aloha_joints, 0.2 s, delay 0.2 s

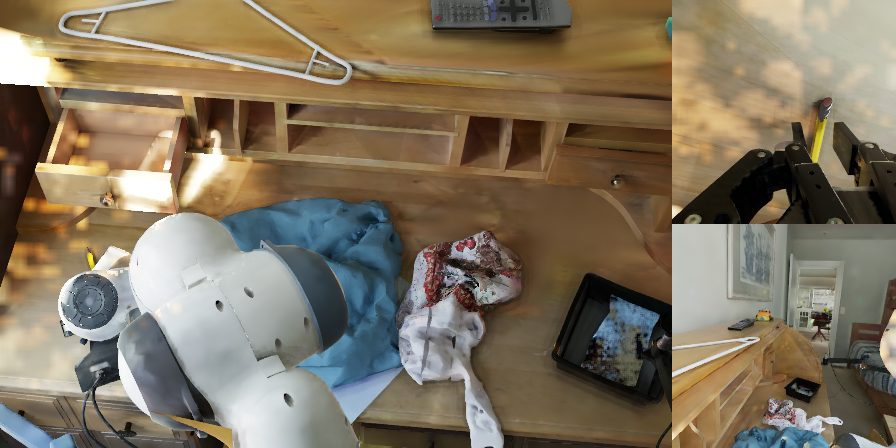R joints 45 33 1 -119 -74 175 82, 400 501 31, 36 25 -90, -60 80 -2, 24. Camera -188 -26 1352, 54 14 -83, 26 -97 0
[0.777, 0.578, 0.019, -2.072, -1.292, 3.046, 1.427, 0.29]

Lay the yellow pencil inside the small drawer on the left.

[0.792, 0.649, 0.000, -2.002, -1.318, 3.068, 1.453, 0.29]
